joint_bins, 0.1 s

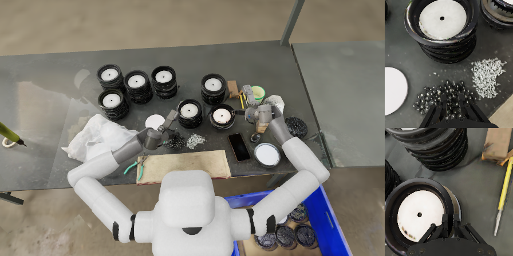R joints 83 57 -87 -79 102 45 -2, 606 -253 100, 57 39 -73, 33 -92 -23, 9. L joints -76 49 78 -111 -114 46 43, 491 74 95, 54 -35 -77, -55 -84 -1, 19. Camera -116 -9 1202, 49 -1 -87, -4 -100 -2

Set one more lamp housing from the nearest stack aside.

128 128 128 128 128 128 128 0 128 128 128 128 128 128 128 70
